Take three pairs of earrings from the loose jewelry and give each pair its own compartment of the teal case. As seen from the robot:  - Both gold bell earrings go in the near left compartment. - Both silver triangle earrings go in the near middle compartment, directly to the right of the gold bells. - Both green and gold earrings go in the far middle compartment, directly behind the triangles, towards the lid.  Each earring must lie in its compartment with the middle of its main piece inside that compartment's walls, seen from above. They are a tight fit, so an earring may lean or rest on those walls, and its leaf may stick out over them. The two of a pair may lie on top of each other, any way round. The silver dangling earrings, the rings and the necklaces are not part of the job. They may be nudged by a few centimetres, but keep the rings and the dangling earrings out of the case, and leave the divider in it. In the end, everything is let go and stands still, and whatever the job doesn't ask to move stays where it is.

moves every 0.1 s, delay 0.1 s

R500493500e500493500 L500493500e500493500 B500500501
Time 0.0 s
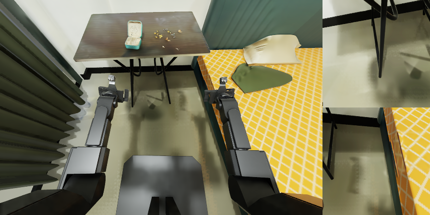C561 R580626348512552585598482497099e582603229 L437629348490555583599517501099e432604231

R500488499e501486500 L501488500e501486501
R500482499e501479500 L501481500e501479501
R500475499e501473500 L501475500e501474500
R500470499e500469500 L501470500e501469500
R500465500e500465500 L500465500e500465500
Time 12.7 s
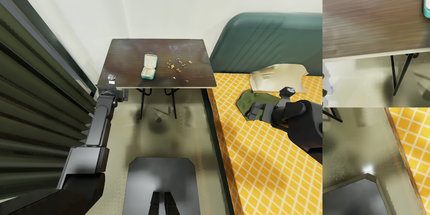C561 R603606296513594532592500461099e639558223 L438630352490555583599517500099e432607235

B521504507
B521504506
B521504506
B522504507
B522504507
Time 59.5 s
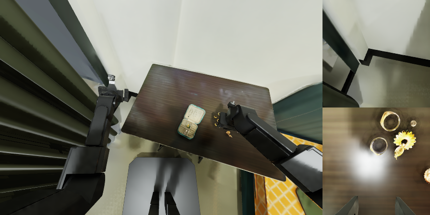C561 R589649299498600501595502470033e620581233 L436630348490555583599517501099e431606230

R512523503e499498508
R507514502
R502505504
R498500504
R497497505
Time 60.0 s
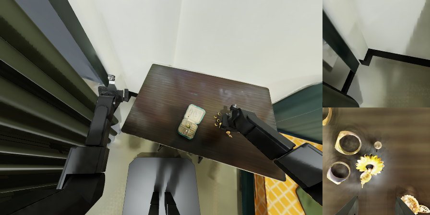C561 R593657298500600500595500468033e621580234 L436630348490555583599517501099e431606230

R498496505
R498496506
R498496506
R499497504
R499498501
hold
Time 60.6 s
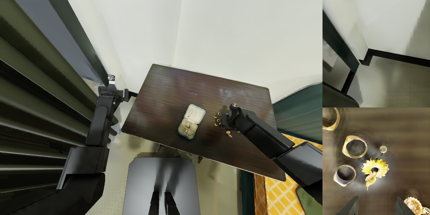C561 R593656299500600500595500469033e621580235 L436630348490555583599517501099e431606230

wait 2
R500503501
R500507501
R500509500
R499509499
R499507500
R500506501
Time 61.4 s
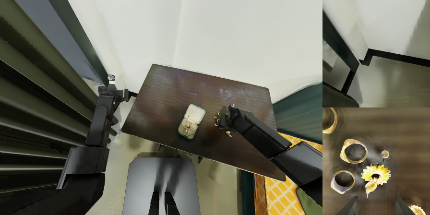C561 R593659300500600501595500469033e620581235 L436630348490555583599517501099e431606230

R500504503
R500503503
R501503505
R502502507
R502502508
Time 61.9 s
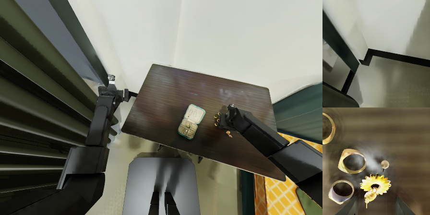C561 R593660302500600501595500469033e619582237 L436630348490555583599517501099e431606230

R502501508
R501502506
R501502505
R500502503
R500502502
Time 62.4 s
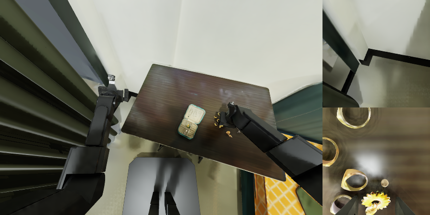C561 R594660306500600501595500469033e618582239 L436630348490555583599517501099e431606230

hold
hold
hold
hold
hold
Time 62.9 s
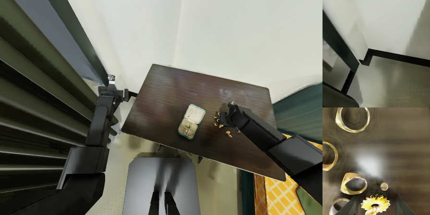C561 R594661306500600501595500469033e618582240 L436630348490555583599517501099e431606230

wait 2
R500500500499500500495
R500501499499500500495
R500501499500500500495
R501501498500500500495
R501501498500500500495
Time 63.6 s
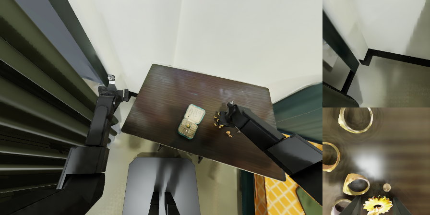C561 R594661306500600501595501469027e618582240 L436630348490555583599517501099e431606230

R501500499500500500495
R500500499500500500495
R500500499499500500495
R500500499499500500495
R501500499500500500509
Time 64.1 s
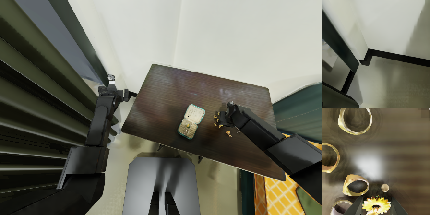C561 R591665310500600501595501470024e614586244 L433634350490555583599517501099e428610233

R501500498
hold
hold
R501491499
R501482499
R496465500503501499500
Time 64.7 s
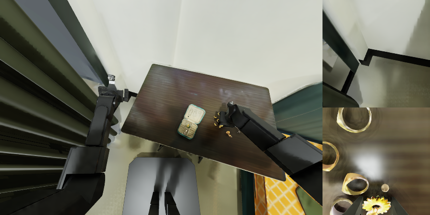C561 R590665309499600499595501469024e615586244 L433634350490555583599517501099e428610233

R493451503506502498500
R475453502508502497500
R456460501508502497500
R435476497507501500500e483510518
R421488498508500502500e471517525
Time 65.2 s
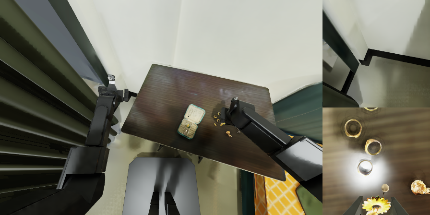C561 R579650306506600504591496458024e613587245 L433634350490555583599517501099e428610233

R422490502508499501500
R426491501508500501500
R430494499508502500500
R431497498507502500500
R451509500505501501500
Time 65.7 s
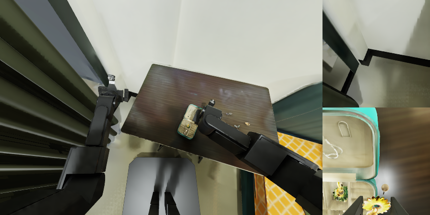C561 R545649304509598515588499452024e595597254 L433634350490555583599517501099e428610233

R474521503504501500500
R498523498500504499500
R503520493497503499500
R503507501e494506487
R501500502e496504491
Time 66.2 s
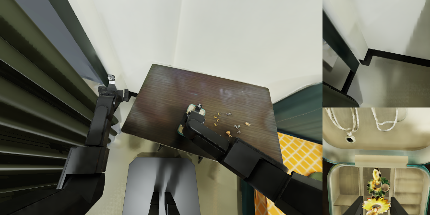C561 R542653302511598518588499453024e587599249 L436630348490555583599517501099e431606230

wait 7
R500498501
R500498501
hold
hold
R500499500500500500514
R500499500500500500507
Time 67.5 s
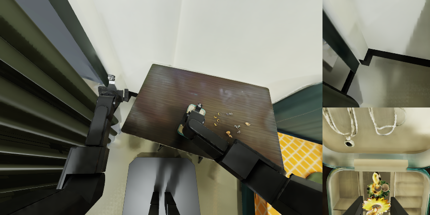C561 R542653302510598518587500452029e586600247 L436630348490555583599517501099e431606230

hold
Re499501495
Re499501495
hold
hold
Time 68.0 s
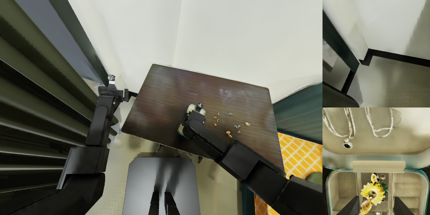C561 R542653301510598518587500451032e586600246 L436630348490555583599517501099e431606230

hold
hold
R500490500
R502481500
R514474502500489500505
R532469508501481499505
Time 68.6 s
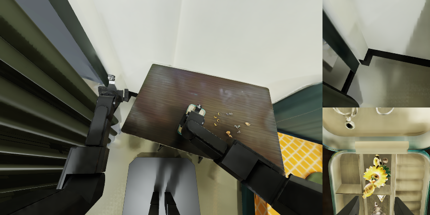C561 R539649299506599515590501456033e591598247 L436630348490555583599517501099e431606230

R556477504499479497500
R559486499498477498500
R560490497498477498500
R565493494497479498500
R565495493496479497500e555449487
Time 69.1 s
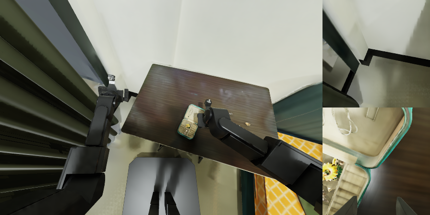C561 R562644298500599511600501499035e615582244 L436630348490555583599517501099e431606230

R566495495497479496500e549446491
R566495496497477496500
R567496498496478496500
R570500499496480494500
R570504498496480494500
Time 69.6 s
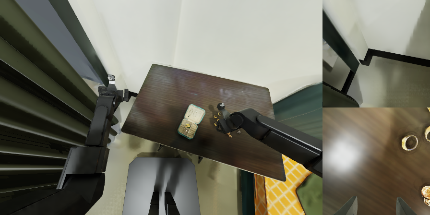C561 R586644294495600504591502542035e633563239 L436630348490555583599517501099e431606230

R551517499497487495500
R536527501498494495500
R519524501498498496500
R507518503
R502507505
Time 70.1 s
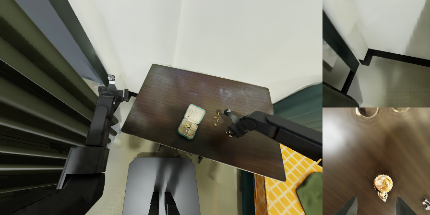C561 R599654292499600499584501555035e635558240 L436630348490555583599517501099e431606230

R505501505
R506498504
R505498505
R505498504
R505498504
R504498503
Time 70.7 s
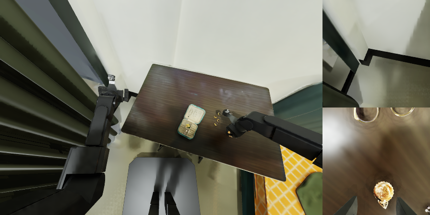C561 R599654293499600500584501554035e634559241 L436630348490555583599517501099e431606230

R503498502
R502499501
R502499500
R502499500
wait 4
R503501499500495500500
R504504498500490500500
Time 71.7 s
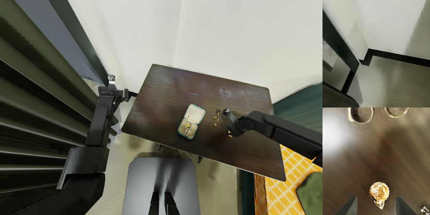C561 R599655293499600500582501557035e634559241 L436630348490555583599517501099e431606230

R505508498500494500500
R505509499
R502509499
R499508499
R495507499
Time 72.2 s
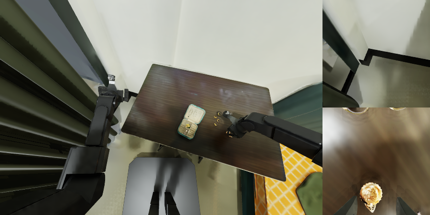C561 R603658293501600501579499561035e634559242 L436630348490555583599517501099e431606230

R493507499
R494504499500500501495
R495503499500500501495
R494502499500499501495
R495502499499499501495
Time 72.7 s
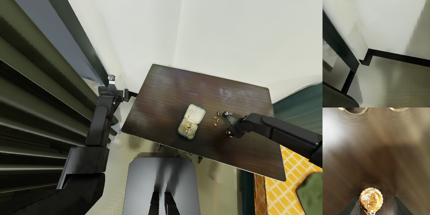C561 R602659293500600501579499561030e634560243 L436630348490555583599517501099e431606230

R494502499499500501495
R494501500500500501495
R494500500500500501495
R497499499500500501495
R497499500500500501495
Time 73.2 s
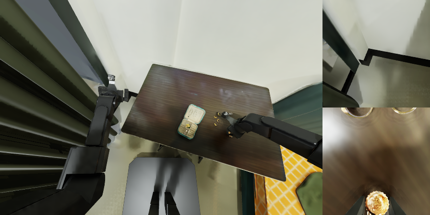C561 R602660293500600501579500562020e633560243 L436630348490555583599517501099e431606230

R498499499500500500495
R498499500500500500495
R498500499500500500495
R498500499500500500509
R498500500
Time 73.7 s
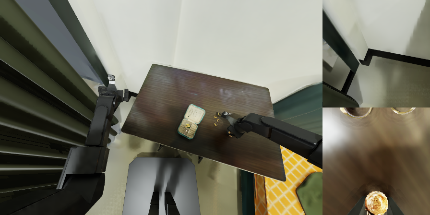C561 R602660293500600501579499561019e633560243 L436630348490555583599517501099e431606230

R498499501
R498499500
hold
R498499500
hold
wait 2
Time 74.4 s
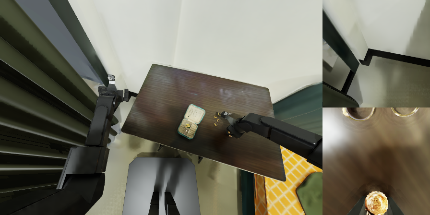C561 R601660293500600501579500561019e633560243 L436630348490555583599517501099e431606230

hold
R501490500
R500481500
R493468500501508500500
R492458502501517499500
R473464501502520500500
R453477500502521500500
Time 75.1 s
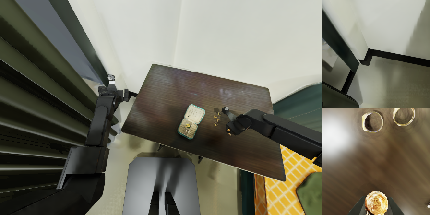C561 R595648294502600501591498542019e632562242 L436630348490555583599517501099e431606230

R434489498501520503500
R422496499502519505500
R428497499502521503500
R434498499501521502500
R433500498500520503500
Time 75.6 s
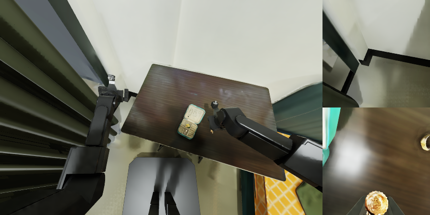C561 R561649298502600503600498501019e613584250 L433634350490555583599517501099e428610233

R433500500500521502500e449528533
R437498505501522501500e446520539
R441499508502520499500
R459513503500518499500
R473523500499515499500
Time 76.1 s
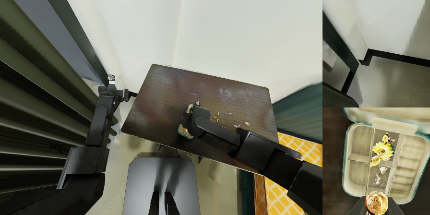C561 R528649299498600505594504465019e589597261 L433634350490555583599517501099e428610233

R497524499498511497500
R506523495497505497500e493507489
R511514498498502497500
R510507499498501498500
R509504500
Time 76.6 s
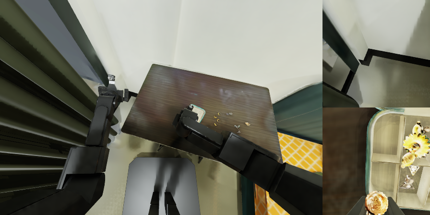C561 R528651296499600504590503457019e584597256 L436630348490555583599517501099e431606230

R509504500
R509504500499502498500
R509504500499502497500
R508503499
R506502500
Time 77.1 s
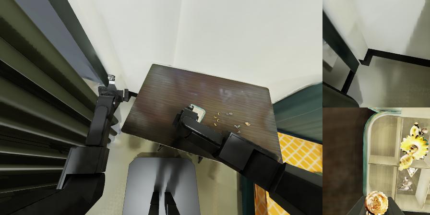C561 R529651296500600503590501455019e584597256 L436630348490555583599517501099e431606230

R503500501
R503500500
R502500500
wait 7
R502499499
R504499499
R503500499
hold
R498500498
